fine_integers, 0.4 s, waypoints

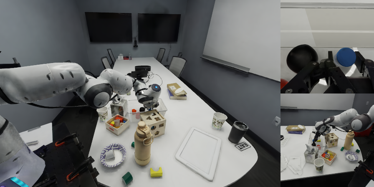R 830 91 42, 31 40 -86, 79 -61 0, 43. Camera 158 -478 657, 61 64 -46, 72 -69 0
83008,9103,4180,-25328,-12457,-6994,4309

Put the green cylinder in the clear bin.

81629,8559,17039,-25512,-15423,-5242,4229
